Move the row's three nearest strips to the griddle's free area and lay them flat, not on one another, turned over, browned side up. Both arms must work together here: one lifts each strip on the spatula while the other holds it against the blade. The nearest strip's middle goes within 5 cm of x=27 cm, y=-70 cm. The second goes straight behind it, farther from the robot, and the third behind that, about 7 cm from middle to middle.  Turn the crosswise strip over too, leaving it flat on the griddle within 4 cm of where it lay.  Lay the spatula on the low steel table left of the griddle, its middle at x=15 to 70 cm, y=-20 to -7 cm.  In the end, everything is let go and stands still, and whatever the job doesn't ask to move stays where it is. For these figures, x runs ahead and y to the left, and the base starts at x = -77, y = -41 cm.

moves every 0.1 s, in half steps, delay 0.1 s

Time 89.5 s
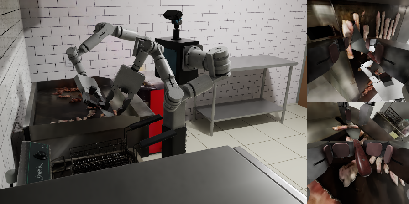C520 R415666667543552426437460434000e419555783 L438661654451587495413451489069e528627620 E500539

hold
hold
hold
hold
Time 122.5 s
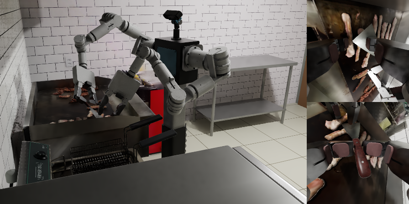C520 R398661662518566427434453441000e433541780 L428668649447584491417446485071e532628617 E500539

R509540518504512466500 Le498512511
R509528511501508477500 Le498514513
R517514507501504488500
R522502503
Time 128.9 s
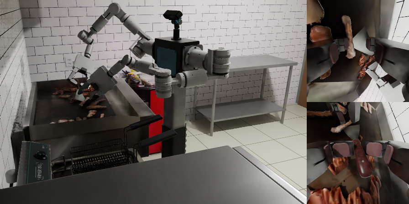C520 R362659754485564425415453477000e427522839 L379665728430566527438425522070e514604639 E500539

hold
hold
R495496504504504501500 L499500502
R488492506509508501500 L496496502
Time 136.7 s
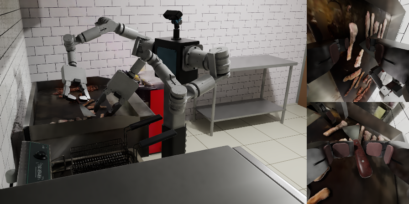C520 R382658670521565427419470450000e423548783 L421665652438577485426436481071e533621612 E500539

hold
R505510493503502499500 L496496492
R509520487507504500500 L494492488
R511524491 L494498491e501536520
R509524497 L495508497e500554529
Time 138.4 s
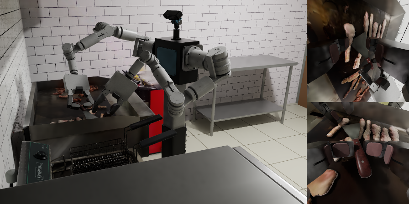C520 R390670670528563428411488455000e419556782 L418666650437576485426436481071e532635623 E500539

R528498502 L500498500e501522520
R527496499 L502500504
R527496499 L500494500
R527496499 L498490499
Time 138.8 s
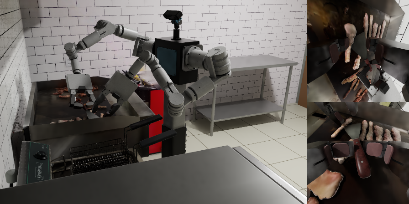C520 R394669671527563427411487456000e422553782 L419665649438577484426436481070e531637625 E500539

R517492500499500497500 L498486499
R506488499500500493500 L498484499
R503476499 L497476498e492496509
R502464501 L497472498e489492509
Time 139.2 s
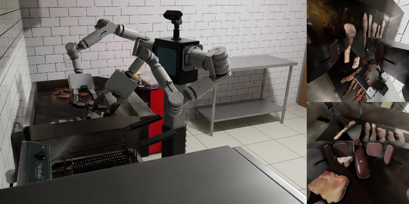C520 R398668671530562428411491455000e423551782 L418663650438577485426436481071e530635625 E500539

R500474500 L496480499
R498494499 L497492498
hold
hold
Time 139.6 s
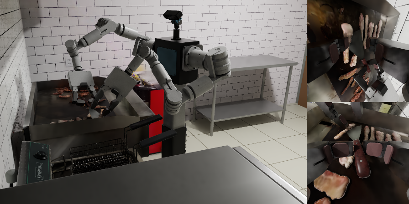C520 R398664671530562428411491455000e423549782 L417659650437577485426436480071e528633626 E500539

hold
hold
hold
hold
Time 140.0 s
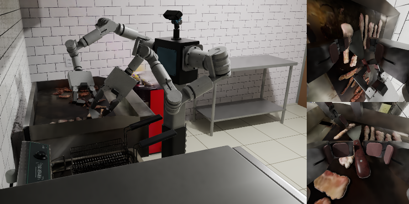C520 R398664671530562428411491455000e423550782 L417659650437577485426436481071e528633626 E500539

hold
R489502495493490495500 L495496507499506502500
R478504490488480492500 L491490513498510503500
R470508509490490493500 L483488522499514502500
R473504525492500494500 L476486527499516502500
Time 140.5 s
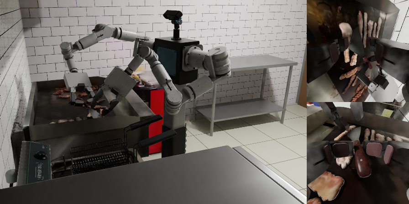C520 R396664670538557427415492448000e416560783 L416659652436576487425435485071e528633626 E500539

R469496542495506497500 L468486536501514503500
R463492550498508499500 L462486542501514503500e489474495
R459486559501510498500 L454486553499516504500e488470492
R454486568501512498500 L449484557499520504500
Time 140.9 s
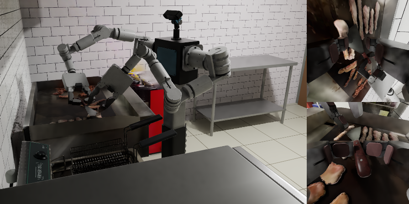C520 R390663678537554425413492452000e411560789 L409656661433575495426433494071e527630626 E500539

R447486580501514498500 L442488567499524504500
R443488587501516498500 L435488574500526507500
R438490591502518501500 L431490579500528507500e486470503
R438492593502518501500 L432492582501528506500e483460503
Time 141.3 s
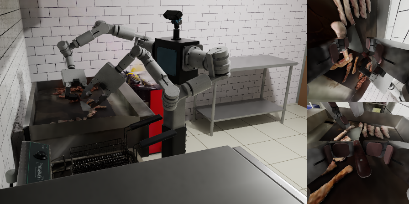C520 R379661695530555422408494461000e409553800 L396653676431571508429430508071e524625627 E500539

R441492593501516498500 L432492574501526506500
R439494592501516498500 L428492579503524507500
R438496593500518500500 L431498583503522507500
R440498595500518500500 L432500584503522507500e474454531
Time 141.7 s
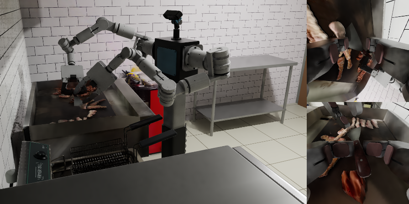C520 R366660715520555419404494473000e407548812 L381652694430568523435427521071e519618632 E500539

R444500585500516500500 L437504573502518504500e476446532
R448500579500514500500 L438500562501512506500
R453502572499512502500 L443500558501510506500
R456502564501510503500 L453504558502510504500e478460553
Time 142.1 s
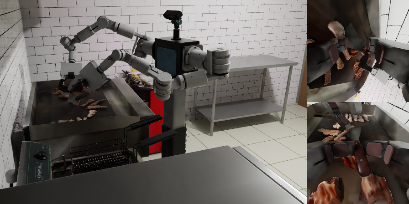C520 R355660733510555417401494484000e406547824 L367652710431564533442423527071e514610641 E500539

R464504553501508503500 L459504549502508501500e483456546
R472506544501506503500 L465504541501506503500
R475506536 L471506531e492426526
R479506527502504501500 L478508514
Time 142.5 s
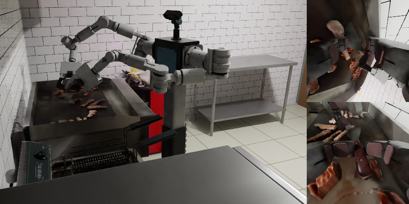C520 R348661744505556417401492489000e405547830 L359654722432563539445422529071e511600650 E500539

R489506512 L486502500
L495500494
L498498496
hold
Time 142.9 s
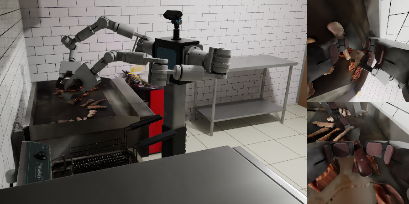C520 R346662746503557418401492490000e404548831 L357655723432563538445422530071e510590653 E500539

Le499508497
Le499512497
Le499512497
Le499510497
R505506503494504498500 L511506488501502498500
R507510507491508496500 L523510477
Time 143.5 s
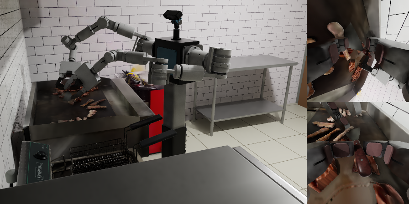C520 R346662746503556417401492491000e404548832 L358655723432563538445422530071e510590652 E500539

R505508506495508497500 L527514468500504500500
R504502501 L527518468
R504498498500502500500 L515518474500502500500
R502500497500504500500 L505520486500504500500
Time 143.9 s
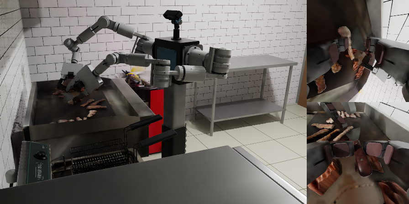C520 R347663747500553415400494496000e404547835 L362657717433563540446422532071e512590642 E500539

R502500497 L492510497
R504498498500502500500 L488502504501502498500e491500530
L489498509
R502500497500502500500 L485496504500502500500
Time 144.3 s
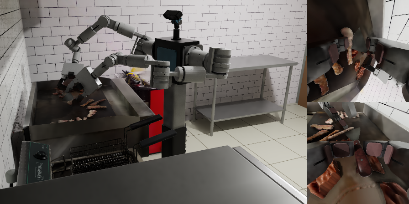C520 R348663746498553415400493498000e405546835 L361659716434563541446422532071e512592644 E500539

L489496509
L491494513
L495498507
hold
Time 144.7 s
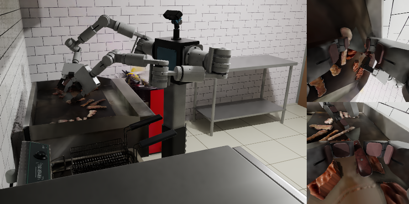C520 R348663746498553415400493499000e406545835 L359658718434563542447422533071e511592649 E500539

hold
hold
R498510499500504500500 L495508497
R495518497499506497500 L493518493498498499500
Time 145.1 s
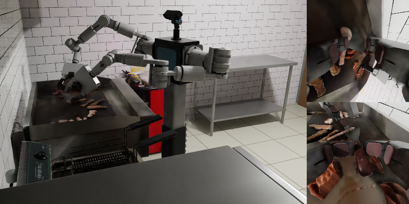C520 R348663746497553415400493499000e406545835 L359658718434563542447422533071e510592650 E500539

R493518495501502498500 L499520494
R492516494503500502500 L506516495
R499508494504500508500 L516510499
R503498495507500512500 L520504499
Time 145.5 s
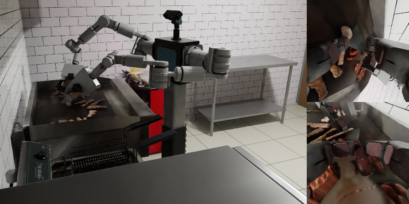C520 R346666745495554416400492501000e406545834 L359662717435563541446423533071e511593649 E500539

R506482495510500517500 L520510502
R509474494514500522500 L518516502
R513468492515498525500 L512514503
R514468490515498525500 L505508503e502490494
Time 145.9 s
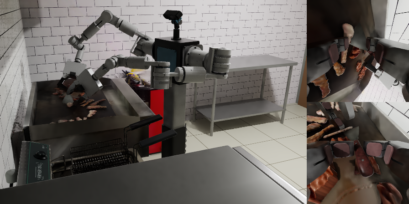C520 R347663744487560421402479500000e414535831 L362663717434563541446422533070e512592643 E500539

R514472490514500522500 L502506501
R516474491512500521500 L501504498
R512484494506498512500
R505494496
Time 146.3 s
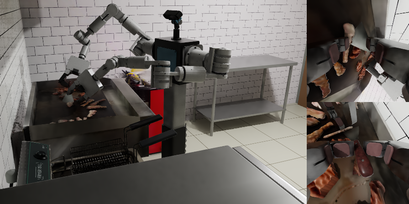C520 R349657742478564427406465498000e425524827 L363663717434563541446422532069e512591642 E500539

hold
hold
hold
R504500505500506500500 L507506500
R506500509499512497500 L516508501
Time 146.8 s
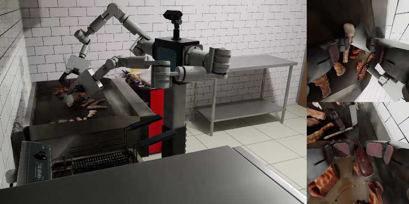C520 R350657742477564427407464498000e426523827 L363663717434563541446422533069e512591642 E500539

R502498511499506497500 L513510506
R494498513 L503508509
R487498515498500496500 L500504507
R485494519496502492500 L499504502
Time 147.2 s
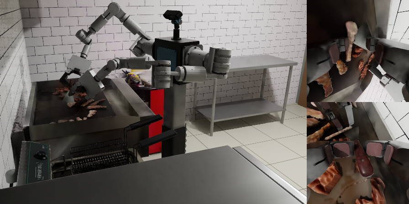C520 R350657744476564427406466501000e427522828 L365665718434563541446422533070e513591640 E500539

R490492510496502492500 L500502500
R501492503496500492500 L503502499
R507494497496500492500 L504502498
R508496496495500494500 L505502496
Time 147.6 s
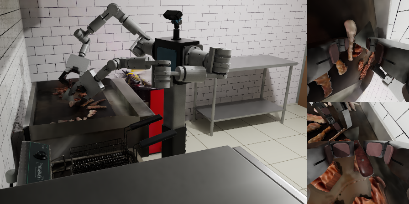C520 R349655746479563425404471503000e425523830 L365665719434563541446422533071e513590640 E500539

R507502497495500494500 L505500496
R504508498496500492500
R505508496496500492500
R508506496496500495500
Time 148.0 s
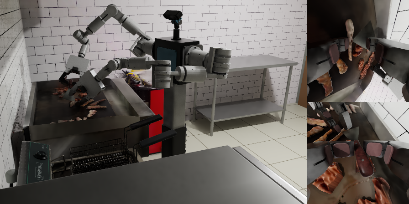C520 R350655745482562423403476503000e423525831 L366665719434563541446422533071e513590639 E500539

R505506496498500496500 L501502498
R508506496498500496500 L502502497
R509502494 L504500498
R509500494 L504500498
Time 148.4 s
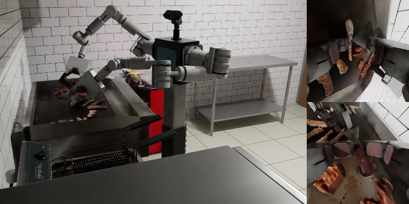C520 R350656746483561422402479505000e421527832 L366665719434563541447422533071e513590639 E500539

R506498495 L505498496
R505498496 L506496495
R503498499 L510492492
R500496500 L514488490
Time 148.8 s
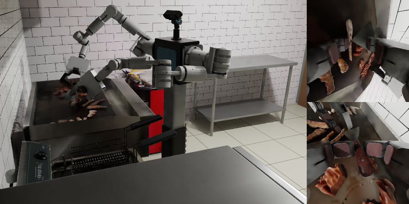C520 R352656745483560422402479505000e422526832 L367665718434563541446423533071e514589637 E500539

R496494502 L516482491
R492492504 L512478489
R488488507 L508472491
R488486507 L506472495
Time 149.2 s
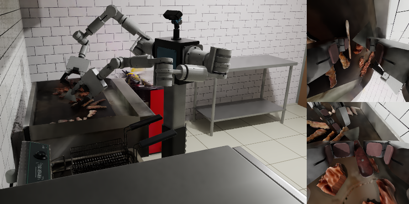C520 R352656745484561422402480504000e422526832 L370662716435563541446423533071e515586633 E500539

R486486510 L505470496
R483488510 L505472496
R489494505 L504484498
L501496498
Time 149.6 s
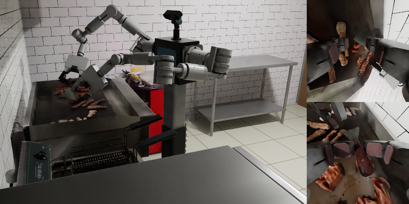C520 R349653747484561422402479504000e422526832 L371656716434563541446423533071e516582632 E500539

hold
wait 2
R477482513 L491506506502496501500
R454466524 L484512513502494501500
R454454524 L481524514500494500500
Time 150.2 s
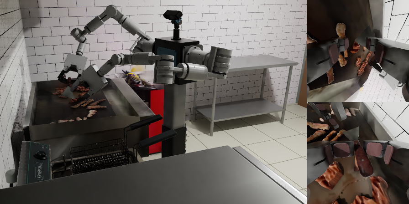C520 R346650748485561422402480504000e422527832 L370657715433563540445422531071e516582632 E500539

R466448518 L480530515500492500500
R474448514 L488528511
R482448509 L494528508
R488458506 L496520502
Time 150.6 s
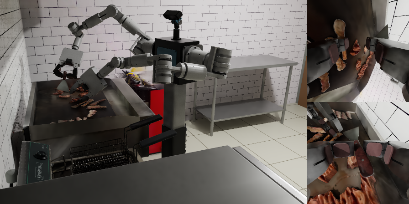C520 R339640752484561422402480504000e422526833 L367662718432563538444422529071e514583637 E500539

R491468503 L500514500
R494484501 L501510498
R500496500 L500508500
R500500500 L497506501500498500500
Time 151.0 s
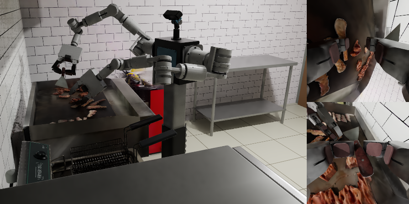C520 R338634752484561422402480504000e424525834 L366664719431562538445422529070e514585638 E500539

L493504500
L488502499500496500500
L486502503
L489502502499498502500e495512511
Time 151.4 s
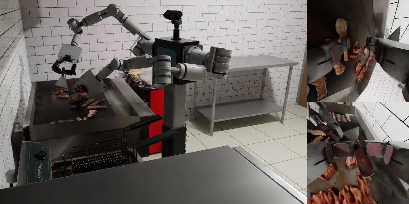C520 R337634752484561422402480504000e424525834 L364664718430562536444422527069e513585640 E500539

L492502502
L497496501
L501486503
R505496496499506497500 L515468489499496497500
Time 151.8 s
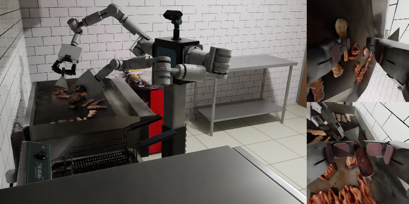C520 R337634752484561422402480504000e424524833 L362664718430562535444421527070e513585640 E500539

R508490491499510497500 L531454475499492497500
R521490480498514499500 L553442454498490499500
R530492470497518498500 L571440435497492498500
R538496463497522498500 L587444429498494496500e558444411
